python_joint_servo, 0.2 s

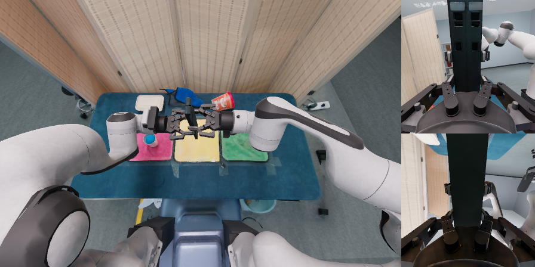R joints -78 59 95 -136 52 140 7, 490 22 376, 1 100 1, -99 1 -11, 59. L joints -4 12 9 -131 -89 84 104, 496 27 321, 0 -100 4, -99 0 -11, 59. Camera 210 -29 875, 41 3 -91, 4 -100 -1
right.servo_j([-1.367, 1.024, 1.649, -2.372, 0.904, 2.450, 0.116])
right.gripper.move(0.059)
left.servo_j([-0.075, 0.206, 0.158, -2.281, -1.549, 1.462, 1.808])
left.gripper.move(0.059)

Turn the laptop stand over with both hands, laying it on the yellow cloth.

right.servo_j([-1.405, 0.746, 1.734, -2.327, 0.793, 2.431, 0.348])
right.gripper.move(0.025)
left.servo_j([-0.045, 0.383, 0.125, -2.243, -1.682, 1.241, 1.913])
left.gripper.move(0.025)
